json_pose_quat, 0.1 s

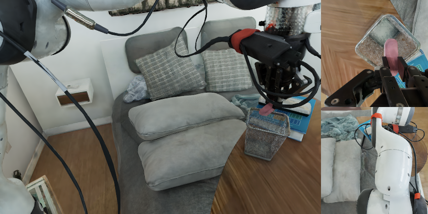R 601 -373 141, 12 -1 -99, 41 91 4, 20. Camera 134 -515 391, 53 67 -51, 76 -65 -7
{"arm": {"position": [0.601, -0.373, 0.141], "rotation": [0.061, 0.210, 0.976, 0.006], "gripper": 0.020}}

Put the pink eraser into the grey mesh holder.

{"arm": {"position": [0.608, -0.381, 0.141], "rotation": [0.077, 0.198, 0.977, 0.009], "gripper": 0.000}}
